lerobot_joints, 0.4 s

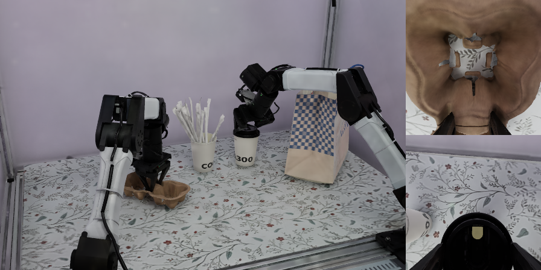R joints 26 134 125 -46 9 16, 542 -163 133, 57 10 -81, 14 -99 -2, 72. L joints -27 136 117 -70 0 -70, 411 185 42, 2 0 -100, 67 -75 1, 34. Camera -772 430 721, 87 -29 -40, -32 -95 0
{"right_j1.pos": 26.1, "right_j2.pos": 134.4, "right_j3.pos": 124.6, "right_j4.pos": -46.1, "right_j5.pos": 8.9, "right_j6.pos": 15.6, "right_grip.pos": 81, "left_j1.pos": -27.4, "left_j2.pos": 136.3, "left_j3.pos": 117.0, "left_j4.pos": -70.2, "left_j5.pos": 0.0, "left_j6.pos": -69.6, "left_grip.pos": 38}

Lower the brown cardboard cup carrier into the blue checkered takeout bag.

{"right_j1.pos": 26.2, "right_j2.pos": 135.1, "right_j3.pos": 122.3, "right_j4.pos": -47.8, "right_j5.pos": 8.7, "right_j6.pos": 15.2, "right_grip.pos": 75, "left_j1.pos": -23.4, "left_j2.pos": 142.8, "left_j3.pos": 127.4, "left_j4.pos": -80.7, "left_j5.pos": 12.8, "left_j6.pos": -64.1, "left_grip.pos": 36}
